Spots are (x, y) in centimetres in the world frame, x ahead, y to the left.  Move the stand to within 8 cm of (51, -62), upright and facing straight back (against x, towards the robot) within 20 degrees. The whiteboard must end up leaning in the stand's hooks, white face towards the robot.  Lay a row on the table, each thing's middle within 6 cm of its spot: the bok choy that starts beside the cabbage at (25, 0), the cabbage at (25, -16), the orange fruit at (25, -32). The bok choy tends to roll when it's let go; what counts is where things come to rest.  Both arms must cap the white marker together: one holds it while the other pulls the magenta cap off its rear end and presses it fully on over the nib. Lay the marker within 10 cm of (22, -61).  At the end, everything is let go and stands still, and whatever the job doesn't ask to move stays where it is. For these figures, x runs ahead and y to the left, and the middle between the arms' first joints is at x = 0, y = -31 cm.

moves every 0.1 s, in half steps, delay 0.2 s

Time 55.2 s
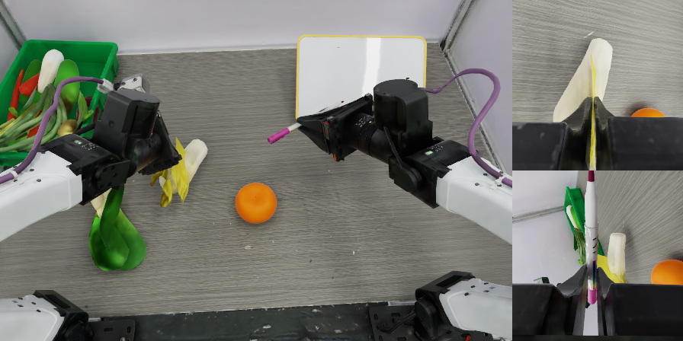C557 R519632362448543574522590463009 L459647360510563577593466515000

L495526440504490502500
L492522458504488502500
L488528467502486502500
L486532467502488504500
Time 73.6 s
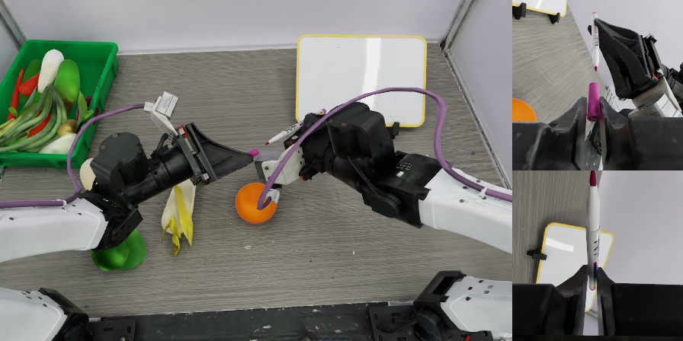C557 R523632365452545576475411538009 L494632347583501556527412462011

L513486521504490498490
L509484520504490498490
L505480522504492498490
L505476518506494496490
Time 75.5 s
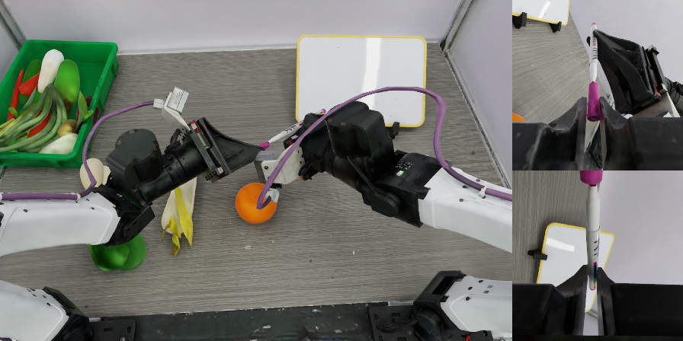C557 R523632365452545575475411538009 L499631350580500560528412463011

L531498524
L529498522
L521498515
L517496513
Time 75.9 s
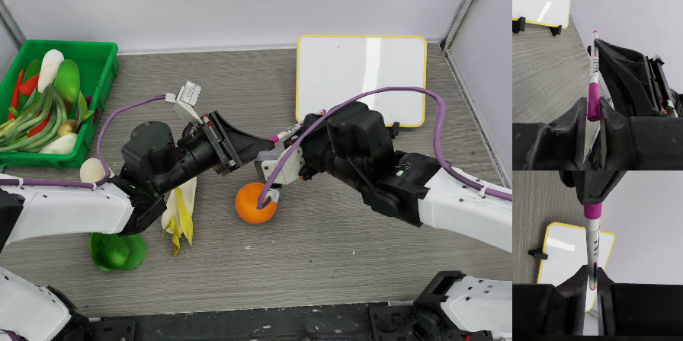C557 R523632365453546575475411538009 L503631354580501560529412463011

R492496498 L517494513
R488496497500494504492 L517494513
R484496495500492504492 L519494513
R480496493500492504492 L519494513
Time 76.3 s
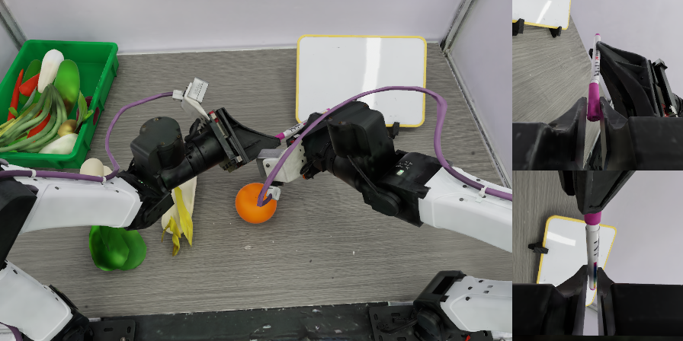C557 R525632366456546577475411539009 L505631356580501560529412463011

R478496491500490504492 L521494515
R476496491500490506493 L517494513
R476496491500490506492 L510496509
R474496491500488506492 L508494508
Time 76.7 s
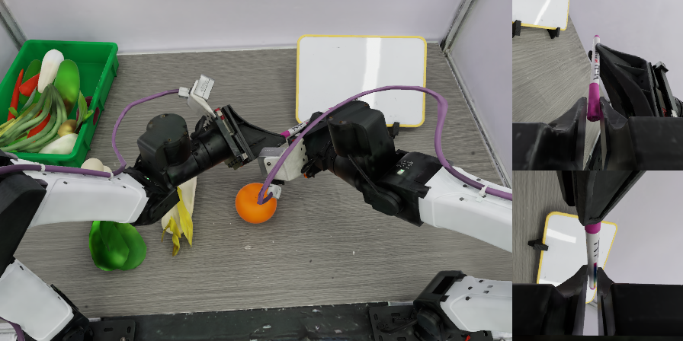C557 R526632366459546578475411539009 L508631357581501559529412463011

R474496491500488506492 L508496506
R474496491500488506492 L508494506
R475496489500488506492 L508494506
R474496491500488506492 L508494506
R474496491500488506492 L508494506
R474496491500488506492 L508494506
R473496489500488506493 L508494506
R473496489500486506493 L508494506
R474496491500488506493 L508494506
R474496491500488506493 L508494506
R473496489500488506493 L494494498
R475496489500488506493 L481496489
R473496489500486506493 L481496489502498500520
R474496491500486506493 L483496489502498500520
R478496493500490506493 L486496491502498500518
R512500507 L488498491
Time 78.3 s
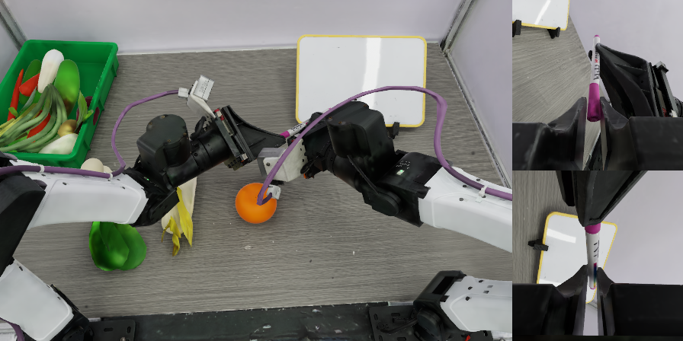C557 R523632365454546576475411539009 L507631357580501559529412463020

R531502516502516494493 L488500493
R535504518502516494493 L488500493
R531504516502516494493 L490502493
R555508527498514492493 L475504481
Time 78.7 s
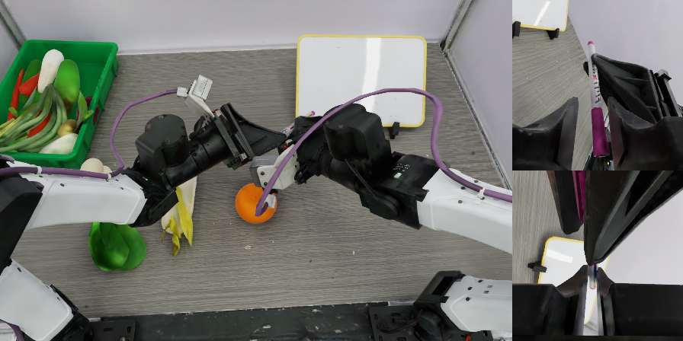C557 R518631363446544572475410537009 L507630356580500560528412462030

R570510536496510492493 L459504472
R568510534494506492493 L459502470
R560522505485500487493 L448488469
R547532476473494485493 L442482465
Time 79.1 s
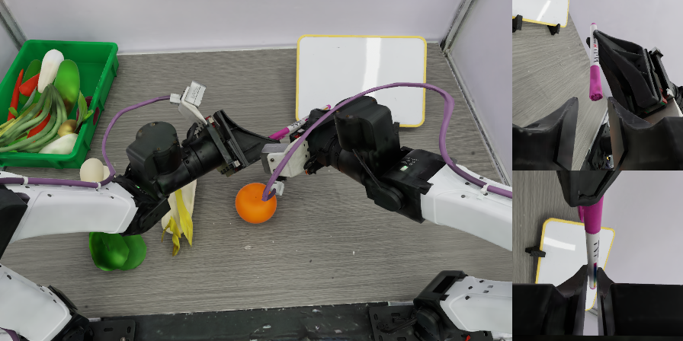C557 R528631369455545577478411539009 L503631353580501560529412463030

R540532468471492484493 L444488465
R546538462465496482493 L448472465
R546546454461498480493 L456468466496504504500
R541550452461496482493 L461478470492504508500
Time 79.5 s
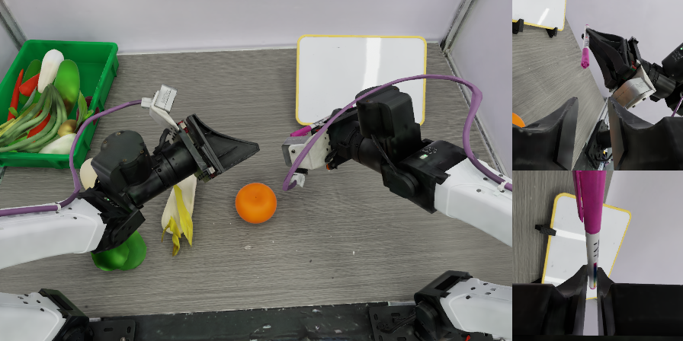C557 R538634369461555574475416549009 L494623347579496562527412460030

R551556447457498480492 L475498479490504507500
R559558441451500477492 L490524491486506509500
R567562437447502475492 L500538502485504511500
R570564431443502473492 L502534504488504507500
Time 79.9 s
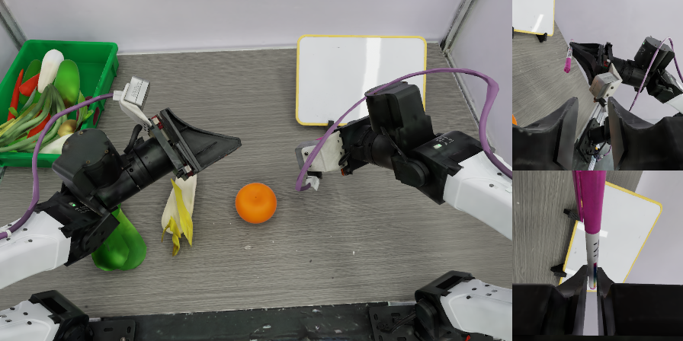C557 R544639366467568566471426561009 L489616343579493561526413458030

R572574428439502473492 L502524504492502506500
R572580424435502473492 L502518506494502504500
R572578422435502473492 L502516506496502504500
R572572420435502475492 L500508504
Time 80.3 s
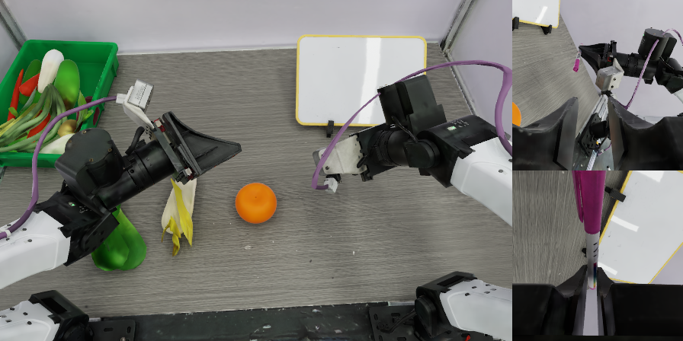C557 R556645360479583552469444577009 L489619343579498561528412461030

R570568419435502475492
R572564420437502475492 L500494500
R552548433451498481492 L500492500
R549552434455498482492 L500492502
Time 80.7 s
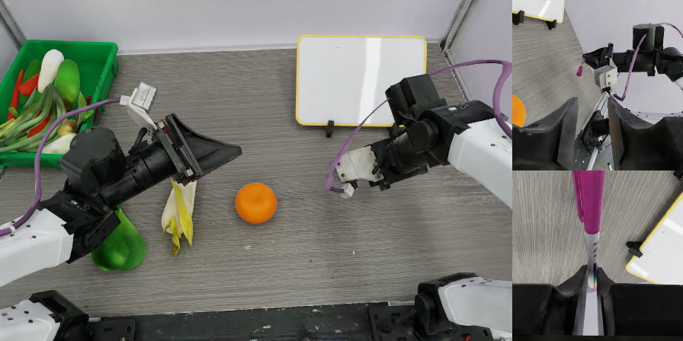C557 R567654354492595530469469590009 L489621343580501560529412463030

R547556436457498482492 L500492502
R549560438457500482492 L500492502
R539568442461498486492 L500492502
R525568445468496490492 L500492502
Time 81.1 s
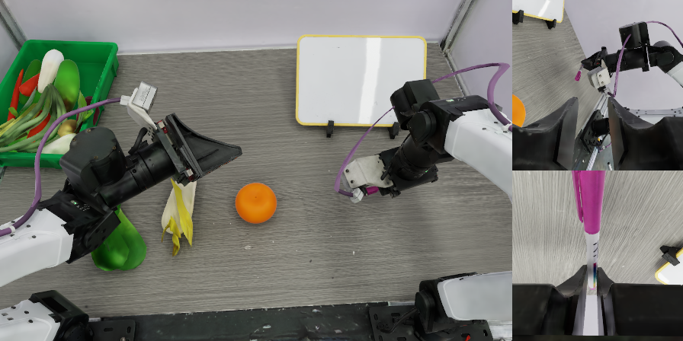C557 R573660350499599515470486594009 L489621343580501560529412463030

R513566449474494493492 L500492502
R508558456480494495492 L500494502
R508550462484496495492 L500494500
R506542464484496497492 L500494500
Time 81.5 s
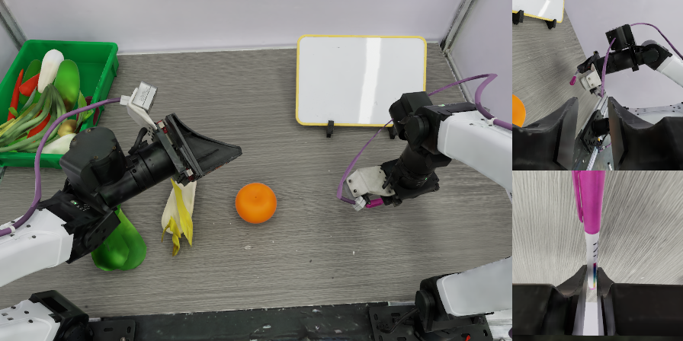C557 R577668347503600506471496596009 L489621343580501560529412463030

R506536464484496497492 L500494500
R506534462484496497492 L500494500
R506534460482496497492 L500496500
R506538458482496497492
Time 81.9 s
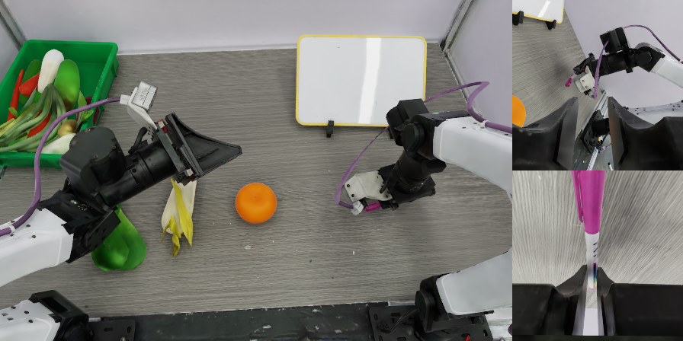C557 R577672348504600506471495596009 L489621343580501560529412463030

R506538458482496497492
R506532456482496497492
R506524456482496497492
R506520458482496497492
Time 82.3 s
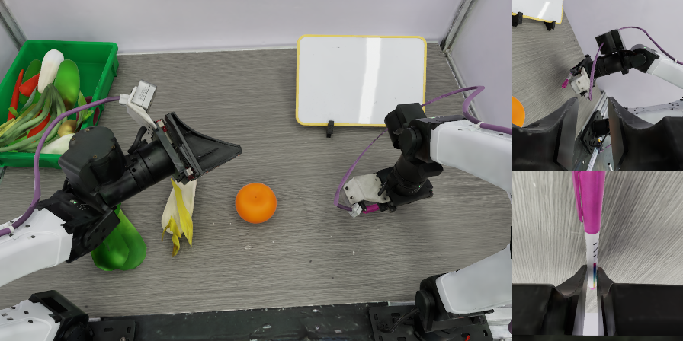C557 R577675348504600507471495596009 L489620343580500560529412462030

R506520456480496497492
R506520454480496497492
R506520454480496497492
R506516458482496497492
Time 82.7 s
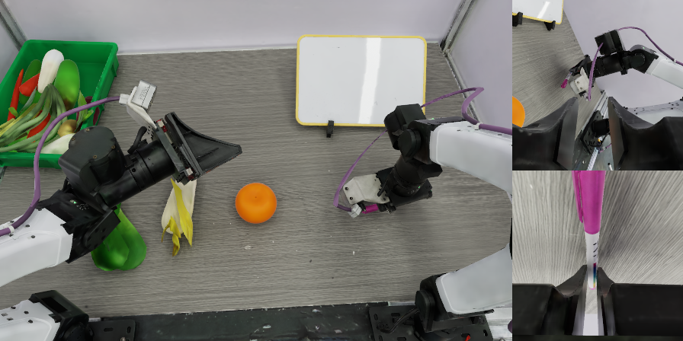C557 R577675348504600507471495596009 L489620343580500560529412462030

R506510468486496497492
R503504480492498498492
R503502488
R500500494
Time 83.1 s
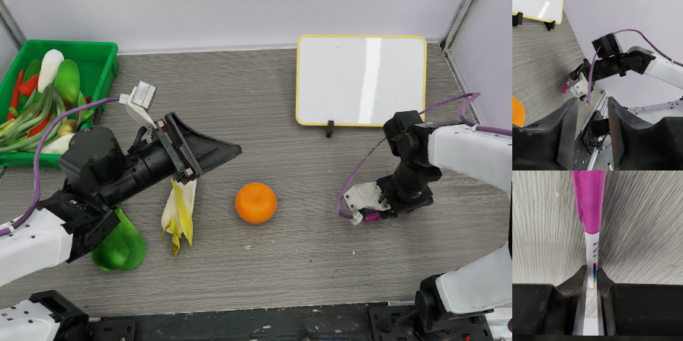C557 R578677344504600501470501595009 L489620343580500560529412462030

hold
R498498504
R498498504
R498498504
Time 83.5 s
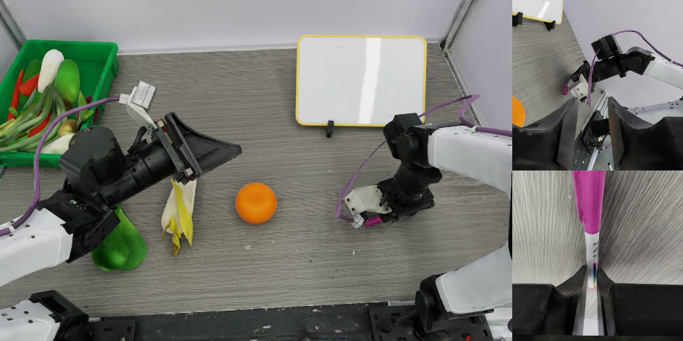C557 R578678343505600499469503595009 L489620343580500560529412462030

R498498504
R500498504
R500498504
R500498504
R498498504
R500498504502500500527
R500498504502500500527
R500498504502500500524
R500498504
hold
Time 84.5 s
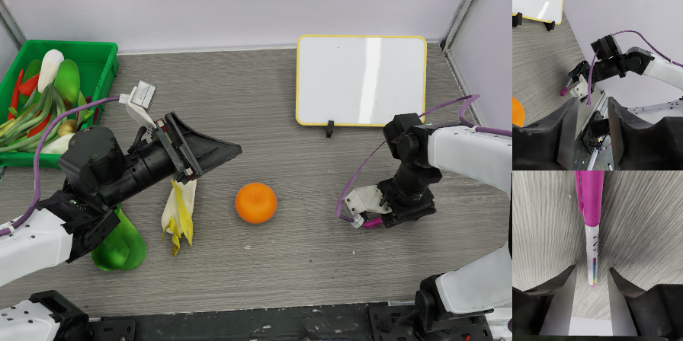C557 R578678343505600499469503595034 L489620343580500560528412462030

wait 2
R500464502
R500430500
R500386502
R500360500
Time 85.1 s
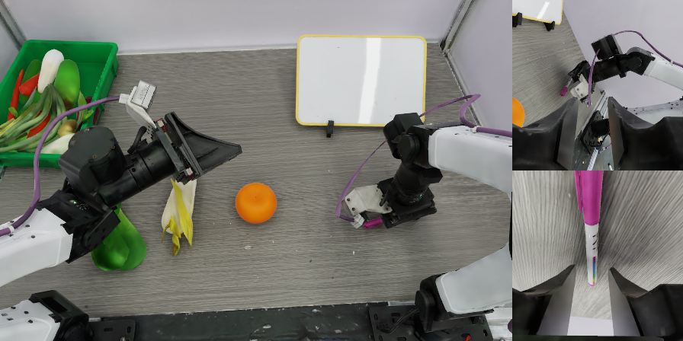C557 R578676343505600499469502595035 L489620343580500560528412462030

R501398488492500500500
R503448474486500499500
R504492466482500499500
R501504474484500499500
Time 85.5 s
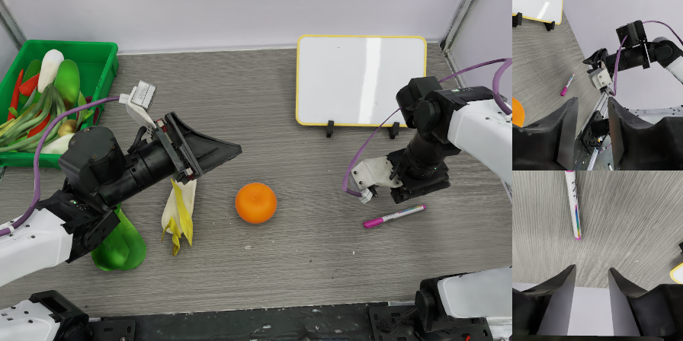C557 R578657346504600506469496595035 L489620343580500560528412462030

R499502486490500499500
R498502492492500500500
R500502496
hold
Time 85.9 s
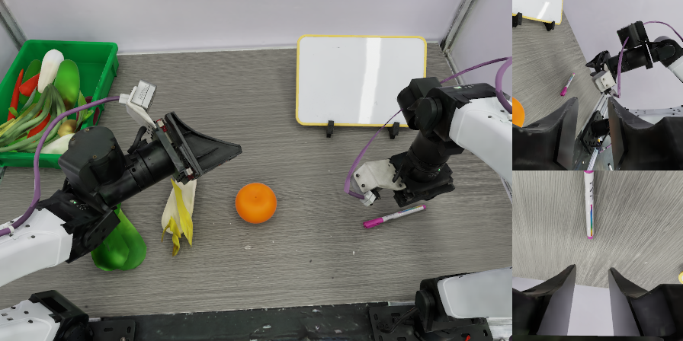C557 R578657343505600501469501595035 L489620343580500560528412462030

R498498504
R498496504
R500498504
hold
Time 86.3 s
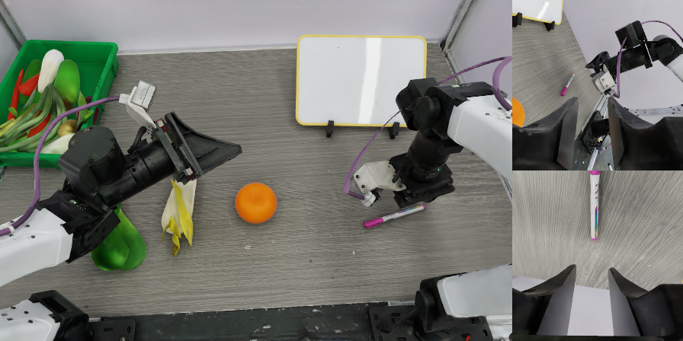C557 R578657343506600499469503595035 L489620343580500560528412462030

hold
hold
hold
hold
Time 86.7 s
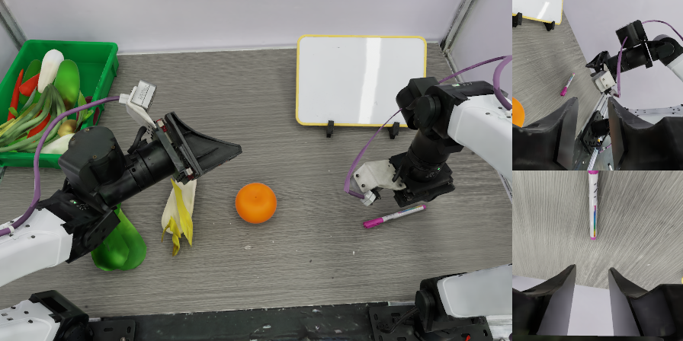C557 R578657343506600499469503595035 L489620343580500560528412462030

hold
hold
hold
hold
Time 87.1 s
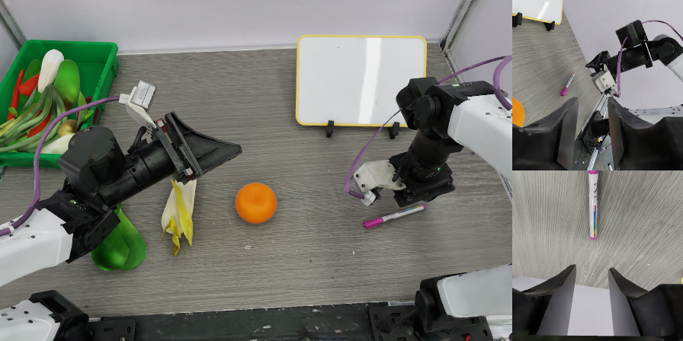C557 R578657343506600499469503595035 L489620343580500560528412462030

hold
hold
hold
hold
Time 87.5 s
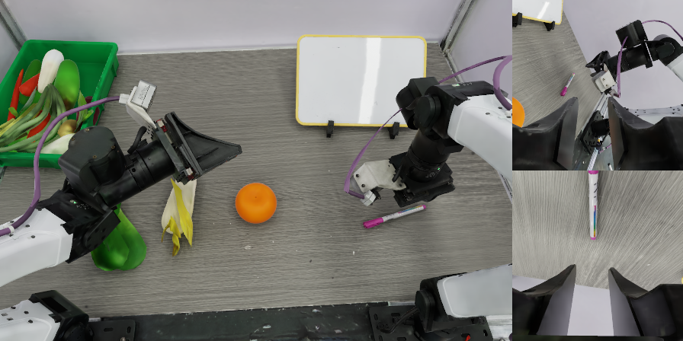C557 R578657343506600499469503595035 L489620343580500560528412462030

done
